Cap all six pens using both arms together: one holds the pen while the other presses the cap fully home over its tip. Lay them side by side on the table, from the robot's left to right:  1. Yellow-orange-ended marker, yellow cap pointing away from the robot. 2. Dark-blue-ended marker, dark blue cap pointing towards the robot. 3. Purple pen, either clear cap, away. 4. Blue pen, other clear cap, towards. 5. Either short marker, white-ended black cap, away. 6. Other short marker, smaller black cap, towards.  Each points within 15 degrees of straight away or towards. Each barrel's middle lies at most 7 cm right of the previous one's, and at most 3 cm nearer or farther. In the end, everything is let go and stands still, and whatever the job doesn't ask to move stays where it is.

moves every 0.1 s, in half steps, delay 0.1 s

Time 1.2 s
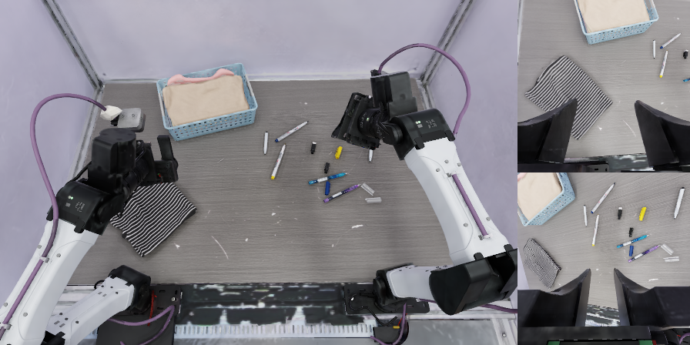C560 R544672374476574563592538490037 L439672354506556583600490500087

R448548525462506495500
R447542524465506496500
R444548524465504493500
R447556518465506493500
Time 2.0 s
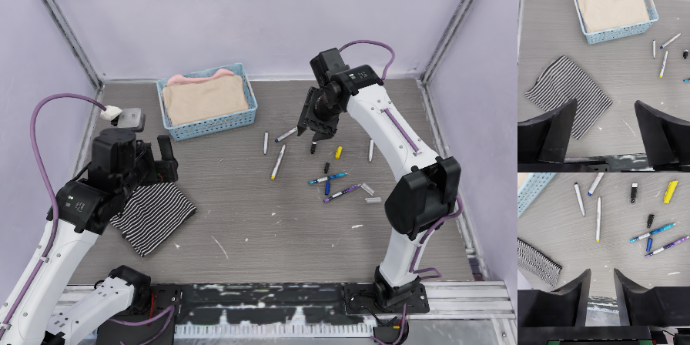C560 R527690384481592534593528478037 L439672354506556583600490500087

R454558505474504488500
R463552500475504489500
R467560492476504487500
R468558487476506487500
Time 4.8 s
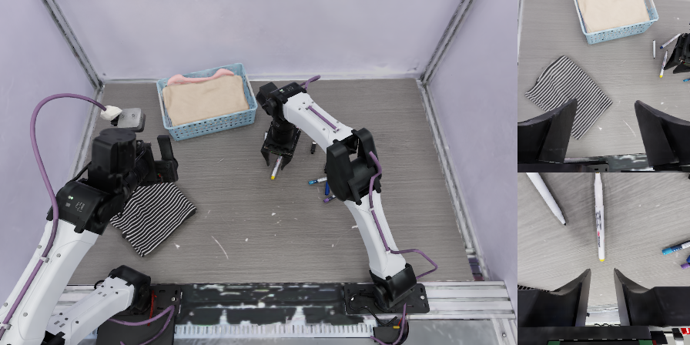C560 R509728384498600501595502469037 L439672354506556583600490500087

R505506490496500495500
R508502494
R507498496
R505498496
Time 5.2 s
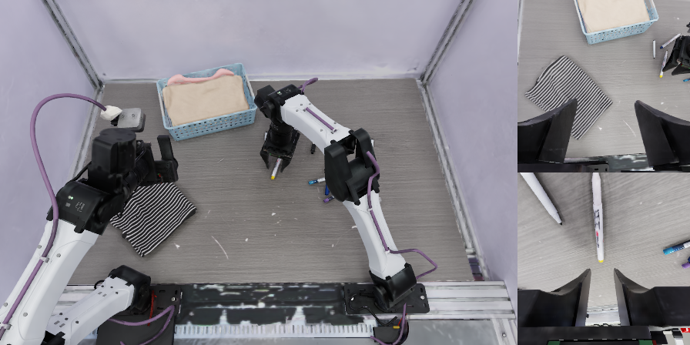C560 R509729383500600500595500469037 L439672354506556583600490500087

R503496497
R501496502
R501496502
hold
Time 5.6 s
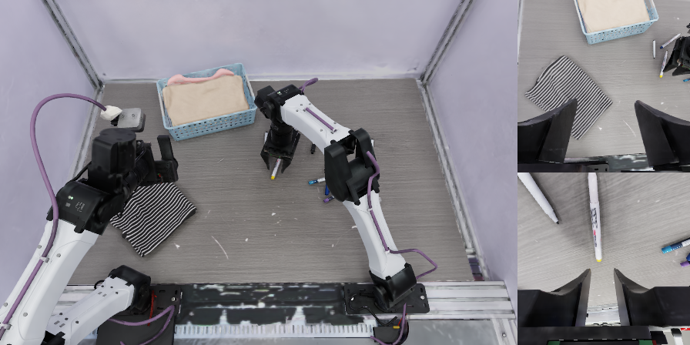C560 R510729382501600499595499469037 L439672354506556583600490500087

R500498503
R498498504
R500498503
R500498503
R500498503
R495506504
R490514503
R487528503
R484540503
R486538502
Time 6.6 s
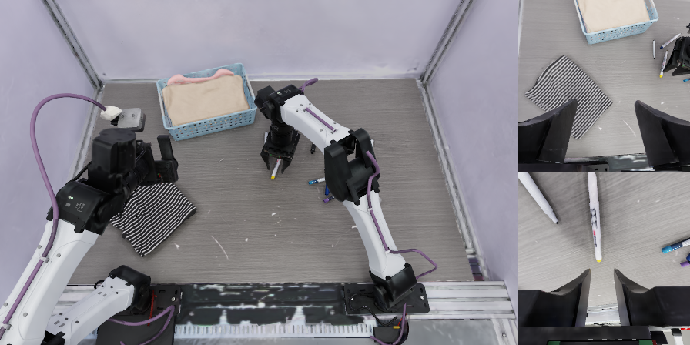C560 R510730383501600499595499469037 L439672354506556583600490500087

R487540500
R486536502
R486532502
R487534503
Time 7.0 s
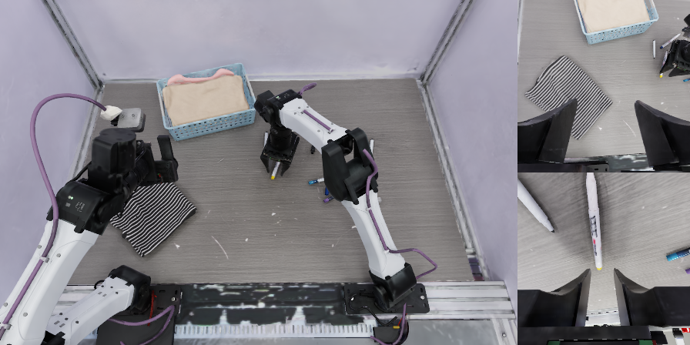C560 R509734383501600499595498468037 L439672354506556583600490500087

R487534500
R488530502
R490528501
R490528501
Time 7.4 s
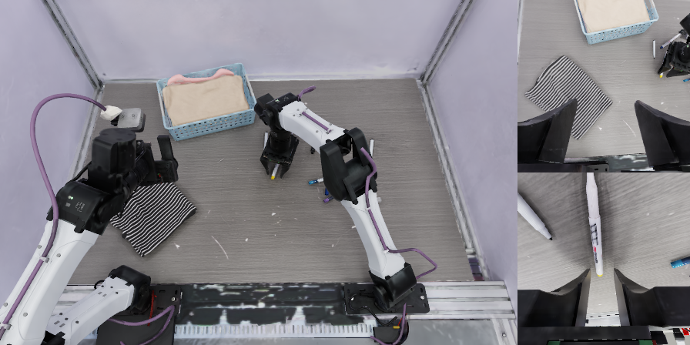C560 R509737383501600499595499468037 L439672354506556583600490500087

R489524499
R490520501
R489516499
R490516501
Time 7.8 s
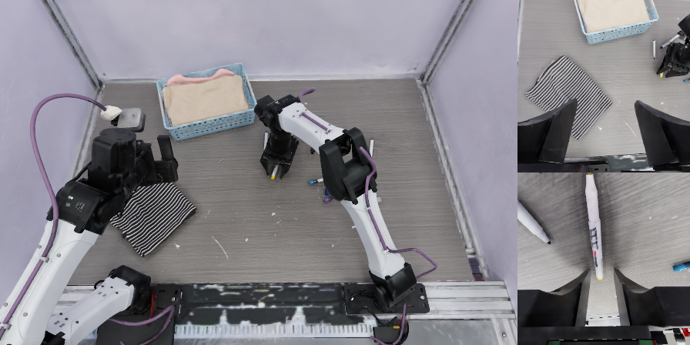C560 R509738383501600499595499468036 L439672354506556583600490500087

R490516501
R490516501
R490516501
R489516499
R490516501
R490516501
R490516501
R490516501
R490516501
R490516501501500502464 L508502504497502497460
R490516501501500502464 L518506509496504495460
R494514500500500500476 L537512516491510489465
R493514501501500502491 L552514524487514482492
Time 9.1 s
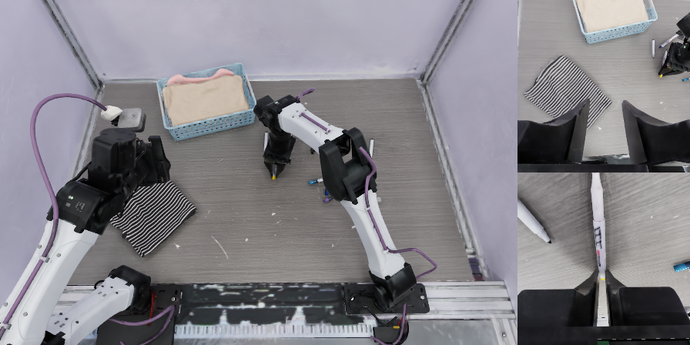C560 R509739383501600499595499468010 L439673354507556582599489499047

R493514501501500502491 L572520533484520474495
R493514501501500502491 L586514540483522467500
R493514501 L577494535493520470500
R493504501 L581484537494520465500
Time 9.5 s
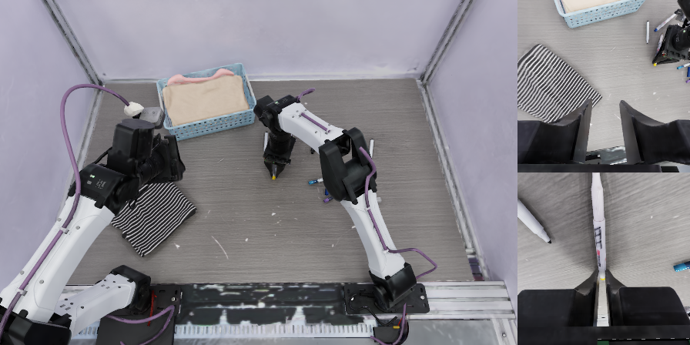C560 R509739383501600499595499468010 L448682358517568571598482494041

R493494501 L586476537495520463500
R493490501 L578476536497516466500
R493464501 L582486535490518464500
R493438501 L588490533488520461500
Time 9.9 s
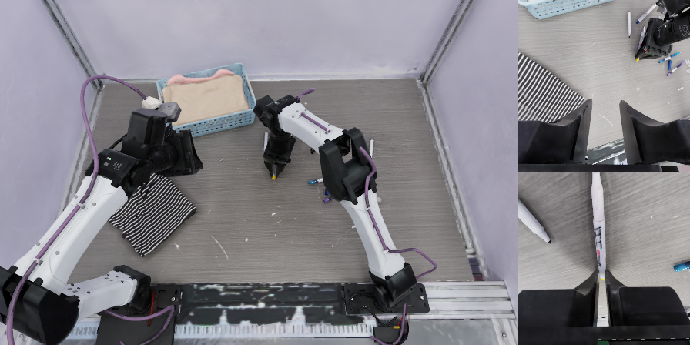C560 R509739383501600499595499468010 L457686361531571563594469489041

R493436501 L575482530493516467500
R499412490499496508491 L574484529491516468500
R509400477497492515491 L572482523491516468500
R514386467496490519491 L574480526492516465500
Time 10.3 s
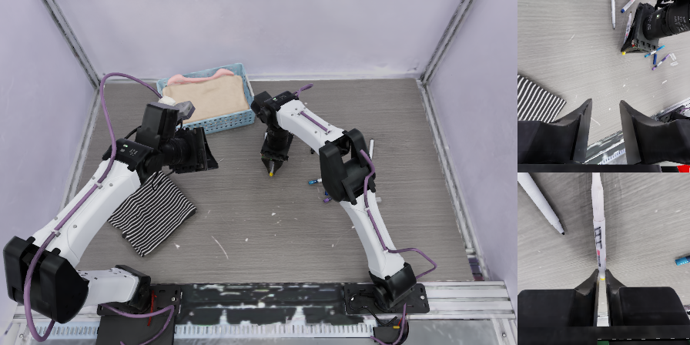C560 R507735383500600500595500469010 L466690364543573553589457487041

R516364457499484530491 L579488525487518463500
R518352450504480539491 L580492524485518463500
R520368452504480539491 L573484522487516466500
R520382449508478543491 L579488522485518463500
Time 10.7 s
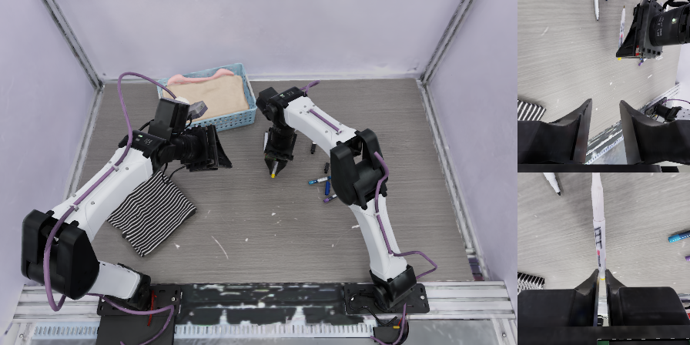C560 R508724376491600497596508475010 L475694366555573542582444488041

R513396447510474549491 L584490518481520459500
R508420454508478540491 L573484515486516465500
R501424452515476545491 L574492511483518465500
R497430450519474550491 L579492507481520461500
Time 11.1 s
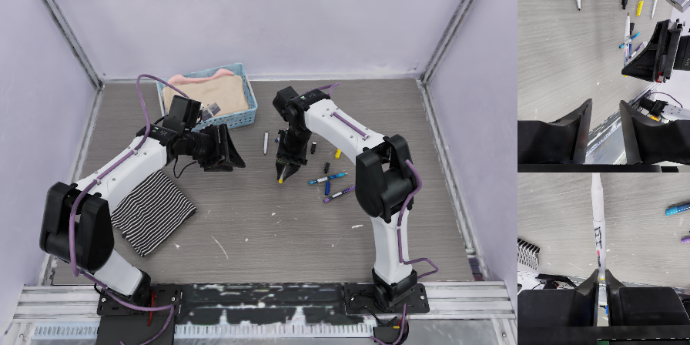C560 R512715367476597495596523483010 L483699368566569529574433493041

R498450442517474548491 L587496507476522460500
R491454452519476547491 L586504506474522459500
R483460477521482540491 L572494502482518466500
R481470493517486533491 L561482501487516469500
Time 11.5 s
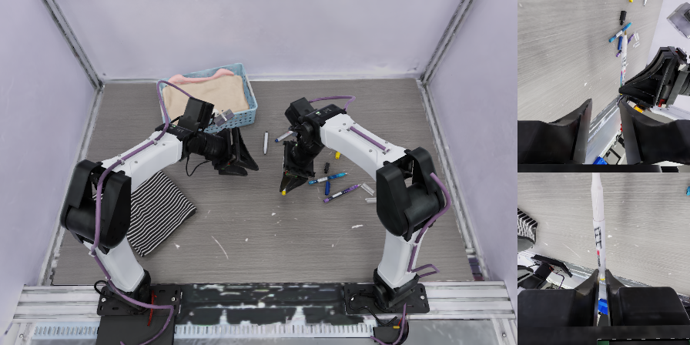C560 R513714357462592495592538492010 L492706368576563514564423500041

R479472502515490524491 L554474502492512472500
R480472507512492521491 L551476504495512475500
R484470506511494517491 L545480504496510480500
R487470503510494515491 L538482505497510481500
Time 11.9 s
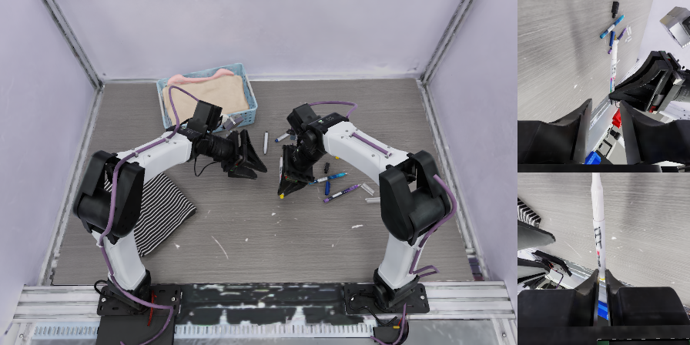C560 R511715356456590497590543496010 L498708368581558507557418503041

R490468501509494514491 L534478506500508484500
R492464499506494513491 L534476506501508486500
R492462499506494513491 L534478506502508487500
R493462498506494513491 L535480504502508487500
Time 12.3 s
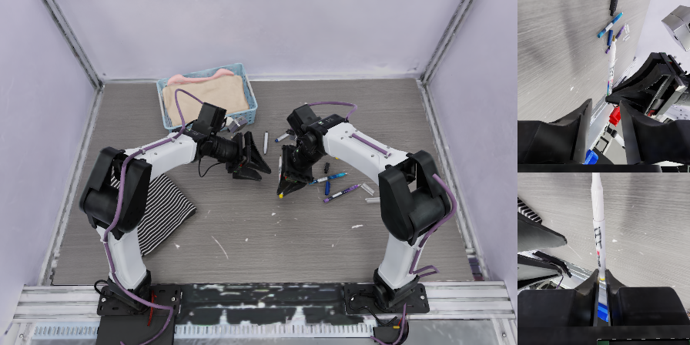C560 R511716357455589498589545497010 L501709368583555505555417505041

R494464500508496512491 L528480502504506489500
R496470501506498508491 L522476505504506489500
R498482501504500505491 L518474506505506490500
R501496502 L515476503504506492500
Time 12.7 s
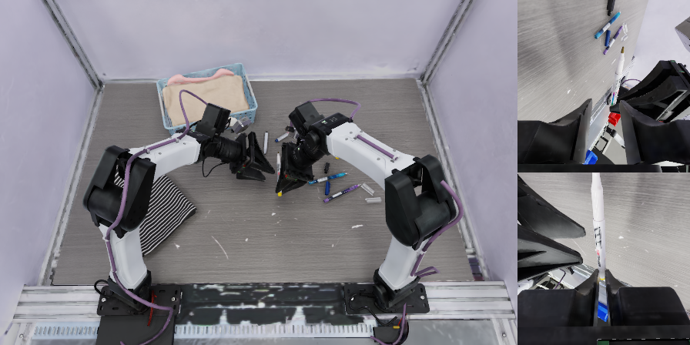C560 R510711356451587500587549500010 L503710368584554504554416505041

R503504503 L515476503504506492500
R503504503 L515476503504506492500
R501504502 L513478502504506492500
R501504502 L508486501503504495500
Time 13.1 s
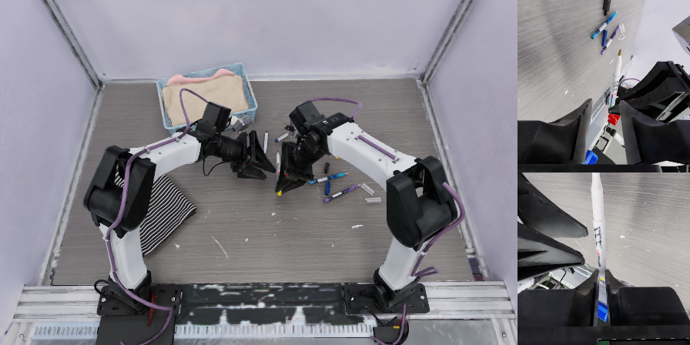C560 R509711356450587500587550501010 L504708368585552503552415504041

R501504502 L504494499
R501504502
R501504502
R500504500
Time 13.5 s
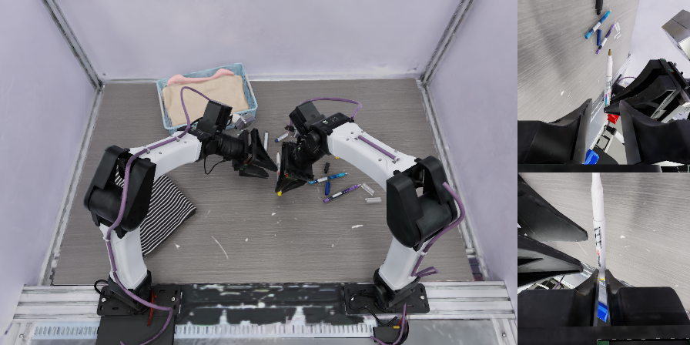C560 R509711356450587500587550501010 L505706368586551503551414502041

R501504502
R500504500
R501504502
R500504500 L507506502
R501504502 L514510501
R501504502 L524514501
L531516503
L534516506
L532514510
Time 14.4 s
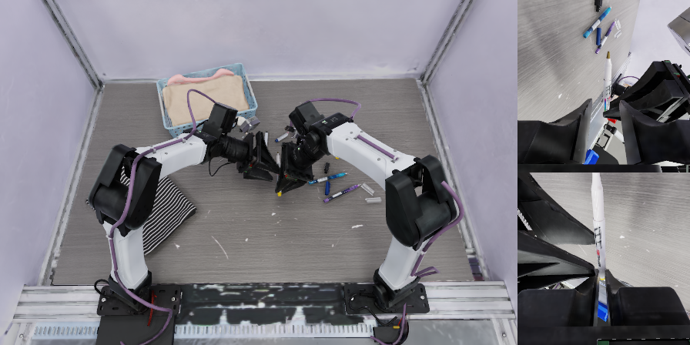C560 R509711356451587499587549500010 L508709367587550500550414502041

L520510514503494503493
L510504515503494503493
L503500513504494502495
L500498513504494502500
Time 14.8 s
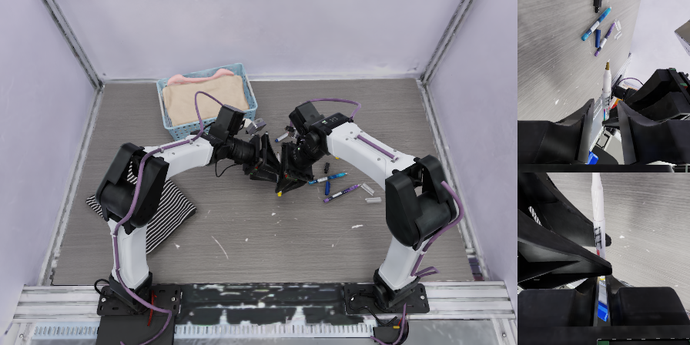C560 R510711356451587499587549500010 L511710367587550500550413502035

L499502511503494503500
L498502510503494503500
L498502507503496503465
L498500504501498502466
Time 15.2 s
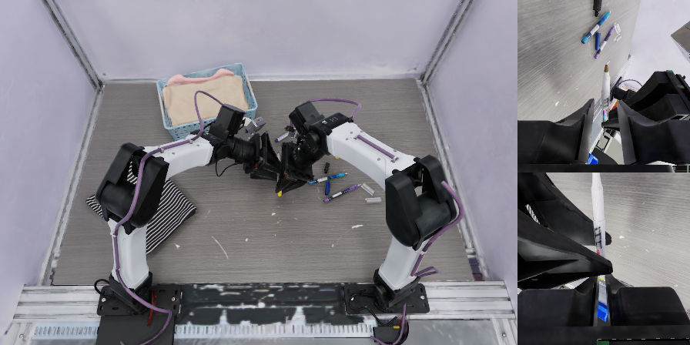C560 R510712356451587499587549500010 L512710368586550502550414503029

L498500501501498502478
L498498501500498500492
L498498501500498500492
L498498501500498500492
R498498501500500500517
R498498501500500500517
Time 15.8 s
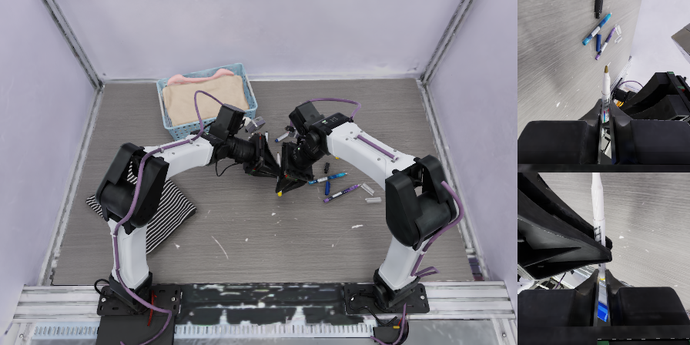C560 R510712356451587499587549500010 L512710368586551502551414502009

R499498498500498500515
hold
R507492496 L499498496
R513482497 L498498494
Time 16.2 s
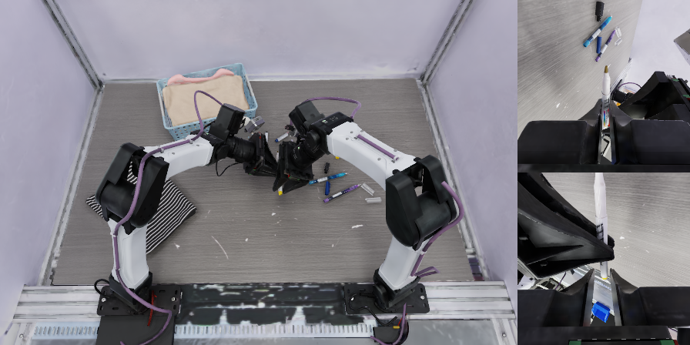C560 R509711357451587500587549500025 L512710369586551504551414503009

R527460504 L498498494
R537442510502500499500 L498498494
R550442531502504493500 L499500490500506500492
R556450544502508487500 L500504487501508502492
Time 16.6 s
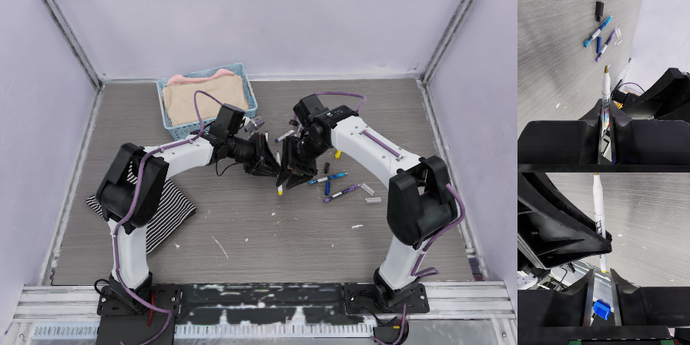C560 R512706359451587501587549499025 L512710369586551504551414503009

R557462549501508483500 L500504484500510503492
R561488553499510477514 L501508476501516504492
R565508552497510474514 L501510467500522506492
R569516557495512473511 L505512462500526506492
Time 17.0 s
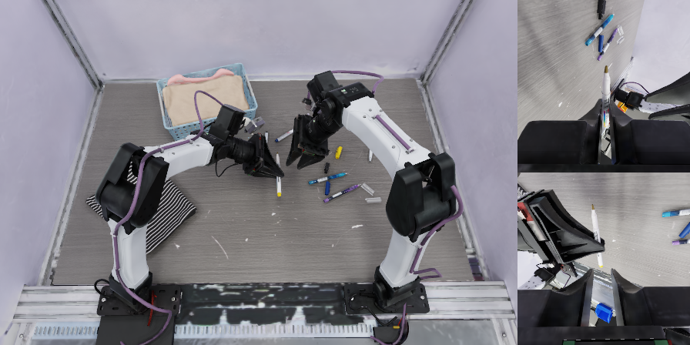C560 R520699370456590507590544495033 L511711368585553502553415501009

R552512537498508479500 L507506471498522504492
R554514539499508477500 L508510467498528504492
R556518539499508477500 L505516459497532505492
R562522555499512474500 L506522451496538508492
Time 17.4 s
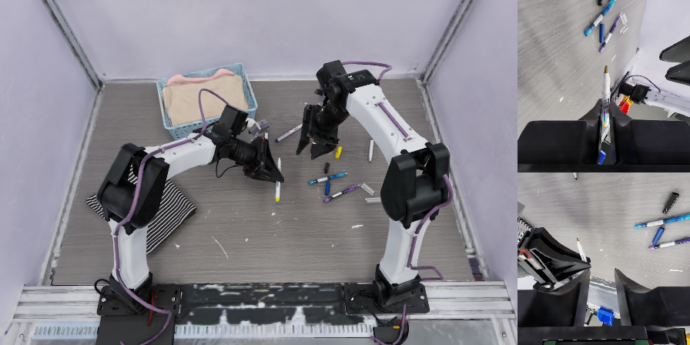C560 R528701378466594509593535488039 L511711364584554496554416495009

R550522541499508480500 L502524456495530507492
R558528540498510479500 L500522450494532505492
R561528538498510476500 L497518447493536504492
R567530551499512474500 L498516442493540504492
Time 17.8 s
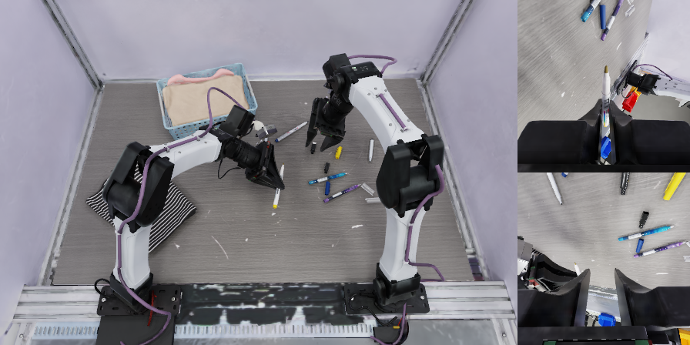C560 R535704386475596511595527482039 L512713359581557486555418486009

R552526537500508479500 L501514452493534504492
R558534535498508479500 L498512444491534502492
R562538534499510477500 L493508443490536501492
R569542544499510474500 L492504438489540499492
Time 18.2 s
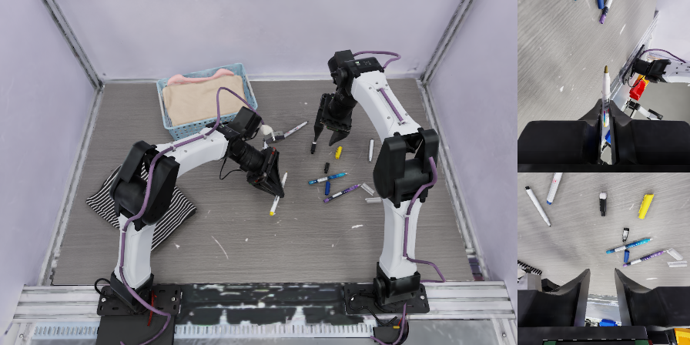C560 R542708394484598512595519477039 L511714354577559475554419478009

R556536532499508480500 L496504449489532499492
R556542532499508480500 L495500444486534499492
R554544527499508480500 L492498441485534497492
R556546532502508480500 L493494443486536496492
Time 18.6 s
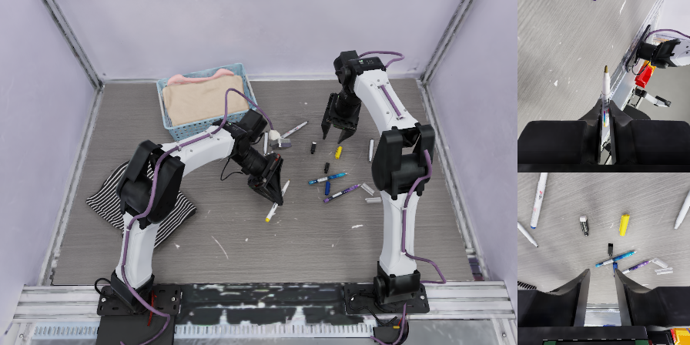C560 R550714399493599512595510471039 L511713348573558464550419470009

R546542529501506483500 L493494448486530496492
R539540525503504485500 L493492451485526497492
R531536521505502488500 L494492458485522497492
R524534519507502489500 L496492461483520496492
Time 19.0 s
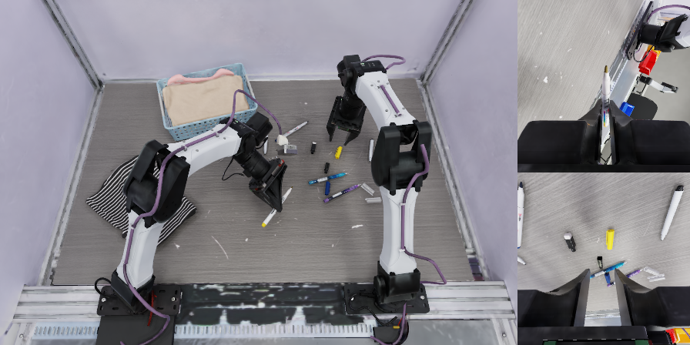C560 R556720402500599510595504468039 L510712343568557454545418464009

R523534515505502490500 L496492464483518496492
R521538506501502492500 L497492466485516497492
R520534502498502491500 L498494473485512497492
R517534499496500493500 L499494474486510499492
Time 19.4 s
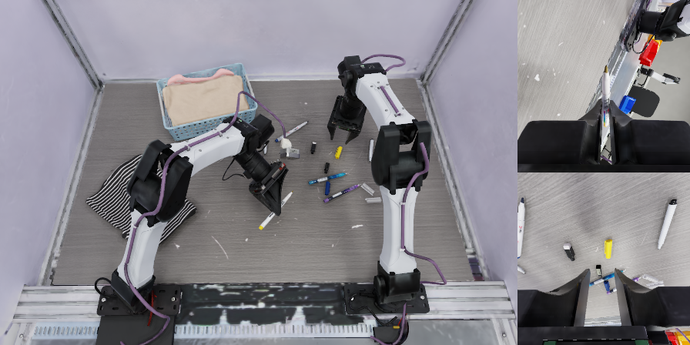C560 R557723404502599513594503467039 L509712340566556449541417462009

R515536496498500494500 L501494476485510497492
R512536495 L502494475483510499492
R512536492 L502492475483510499492
R512526495 L502494477484508500492
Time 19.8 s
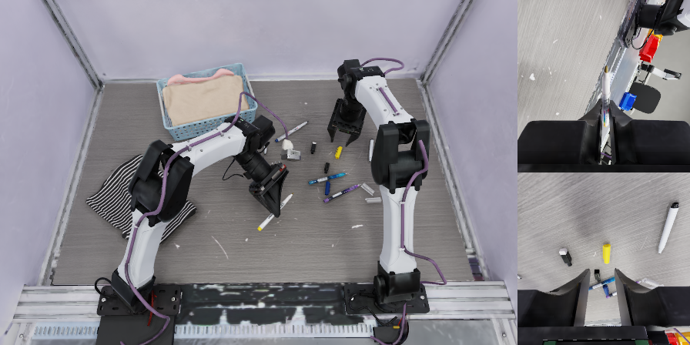C560 R558726404502599512594502467039 L509711339564555446539416461009

R512520498 L502494480484506500492
R512514498 L503496482486506499492
R510512497 L503496485486504499492
R510512494 L503498485487504500492
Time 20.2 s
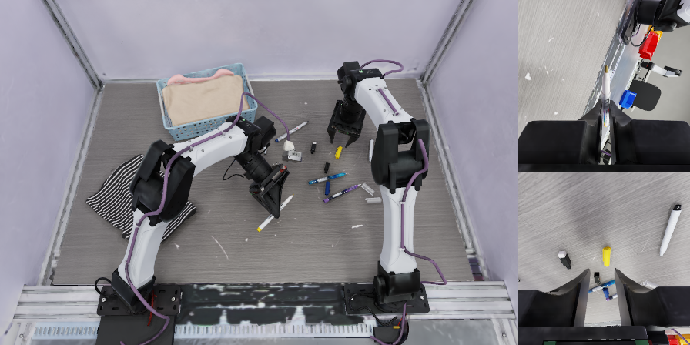C560 R558728404502599513594502467039 L509710338563554445537416461009

R510512494 L503498485486502502492
R509510495 L504500486487502500492
R506504498 L501498489490502501492
R504500499 L500496494
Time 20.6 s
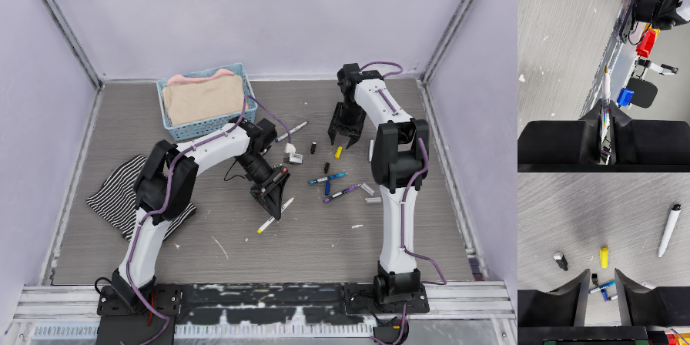C560 R559729404504599512594501467039 L509711337563552442537414464009

L499494498
hold
R498496501
R498496501
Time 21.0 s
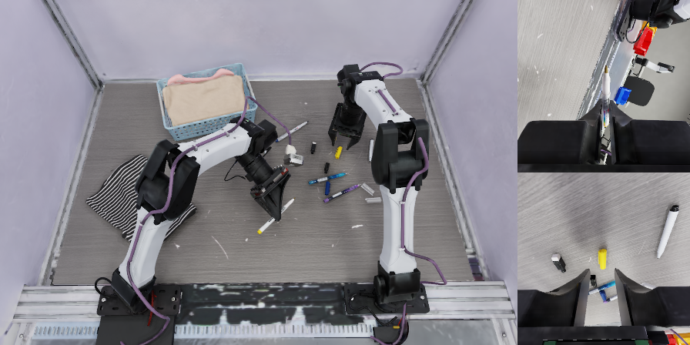C560 R559730404505599512594500467039 L510710336562550440537413466009

R498496501
R498496501
R498496501
R498496501
R498496501
R500508500
R500520500500504500500
R500532500
R502538499
R501538502
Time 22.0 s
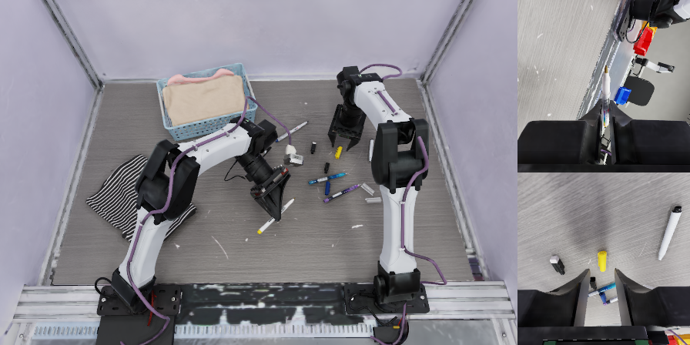C560 R559732403505599512594500467039 L509710336562550440537413466009

R501538502
R500534503
R501536502
R502532499
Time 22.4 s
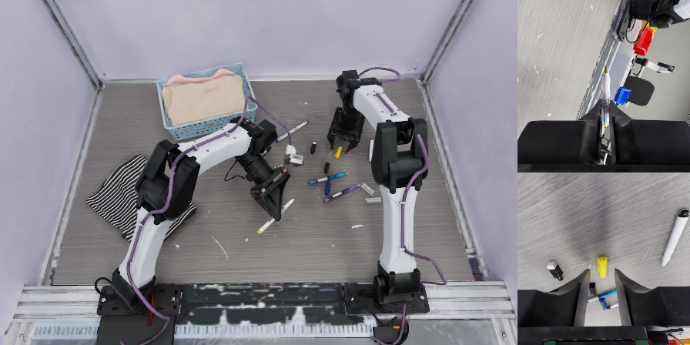C560 R559735404504599513594500467039 L509710336562550440537413466009

R502534499
R502536496
R502536496
R500534494
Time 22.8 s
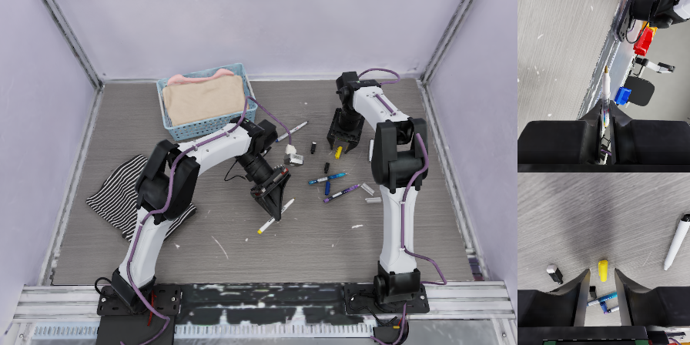C560 R559736404504599514594501467039 L510710336563550440537413466009

R500530494
R500526494
R502526493
R502524493494504500500
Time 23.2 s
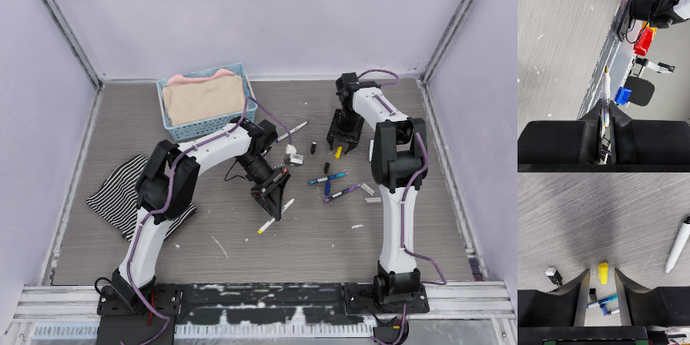C560 R559737404504599514594501467039 L510710336563550440536413466009

R502526493494504500500
R502522493
R500516494
R500516494
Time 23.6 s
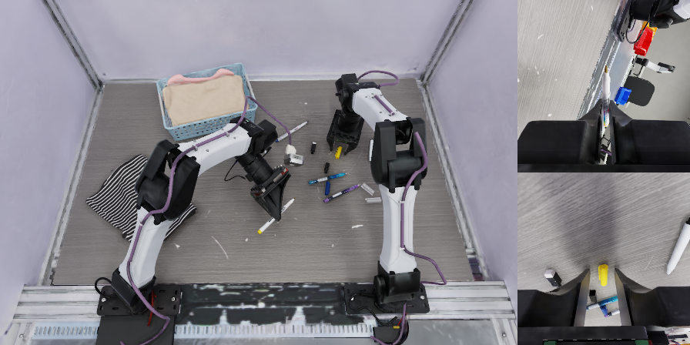C560 R559738404505599514594500466039 L510710336563550440537413466009

R500518494
R500516494
R500516494
R500516494
R500516494
R500516494
R500516494
R500518494
R500516494497500500461
R500516494497500500461
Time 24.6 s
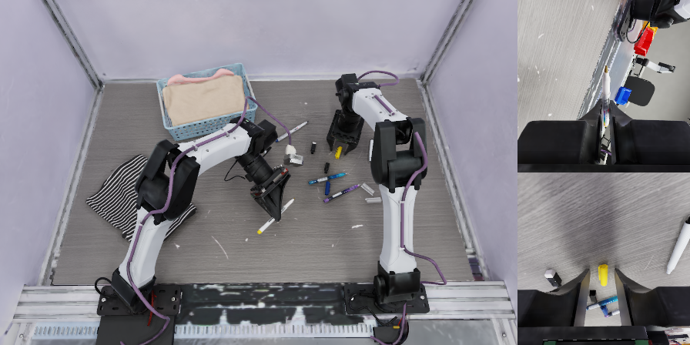C560 R560738404505599514594500466033 L509710336562550440537414466009

R498516494496500501473
R495516494497500503489
R495516494497500503489
R495516494497500503489
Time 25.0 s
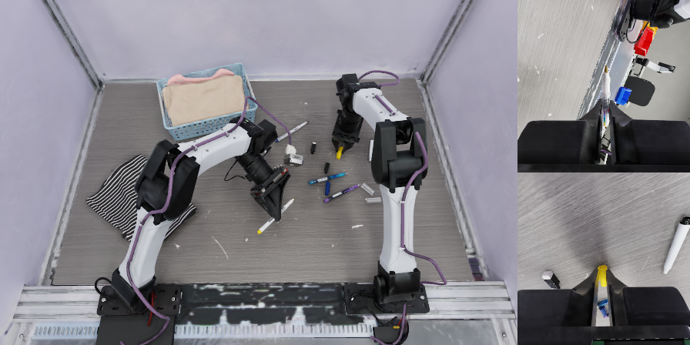C560 R560738404506599514594499465012 L509710336562550440537414466009

R493516495
R493516495
R493516495
R495516494
R495504494
R495492494
R493466495
R493440495
R484402487504508507490
R473368484510516512490
R460356465518526519490
R466364472520522517490
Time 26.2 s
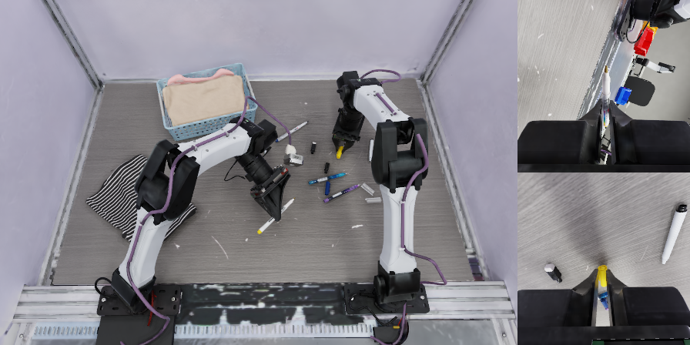C560 R560733402505599512592500461012 L509710336562550440537414466009

R457366458525526521490
R447390453528528524490
R438412432526532528490
R442420452526526525490
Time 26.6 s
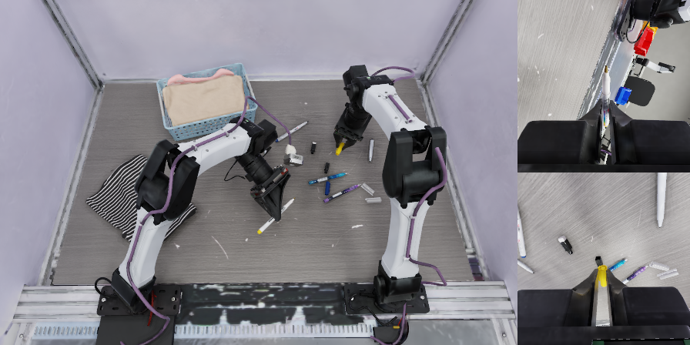C560 R556720394501598518585509449012 L509710336562550440537414466009

R441422464532526528490
R442430465534528528490
R448444457528526526490
R444444453529524528490
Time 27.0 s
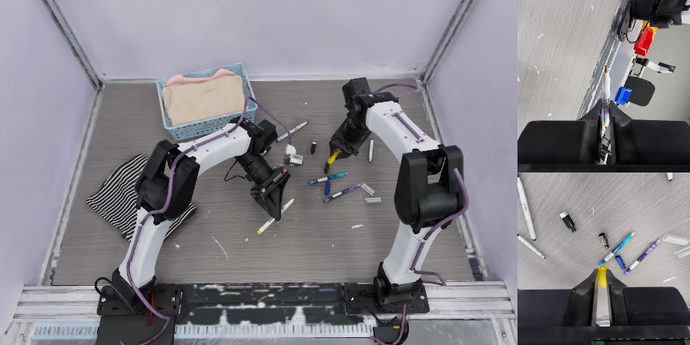C560 R550716384495597526576520438012 L509710336562550440537414466009

R441446455530524530490
R444456446529524531490
R441460440526522531490
R442462447526520531490
